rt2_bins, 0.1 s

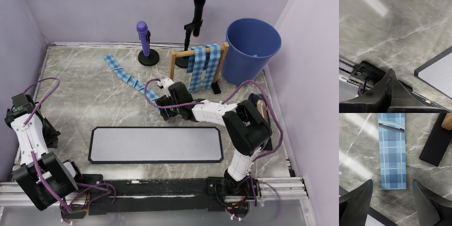R 332 -43 38, 55 44 -71, 62 -78 0, 66. L 124 390 92, 12 11 -99, 70 -72 0, 0. Camera -217 -6 980, 49 -4 -87, 1 -100 6

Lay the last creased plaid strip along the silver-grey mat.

0 128 128 125 129 128 130 62 128 128 128 128 128 128 255
